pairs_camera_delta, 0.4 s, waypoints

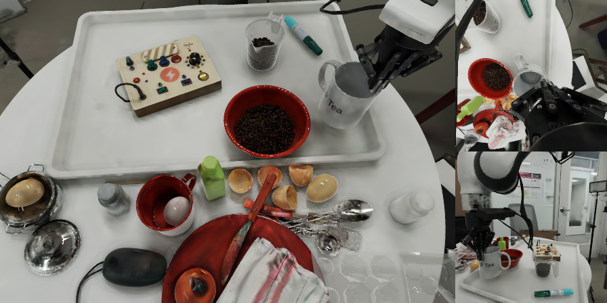R 257 -115 523, 1 44 90, 100 -2 0, 5. Camera 546, 0 -45 -89

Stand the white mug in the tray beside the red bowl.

position x=-7 y=+18 z=+20 rotation rx=+0.0 ry=+0.0 rz=+0.3 grip=-5
